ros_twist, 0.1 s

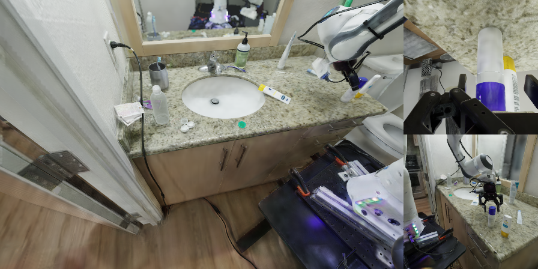R 336 -336 86, -50 -50 -70, 73 -69 -2, 71. Camera 148 584 495, 53 -34 -78, -51 -86 3

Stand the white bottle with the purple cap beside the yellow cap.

twist: {linear: {x: -0.016, y: -0.015, z: -0.021}, angular: {x: 0.01, y: 0.04, z: -0.03}}
gripper: {position: 0.072}
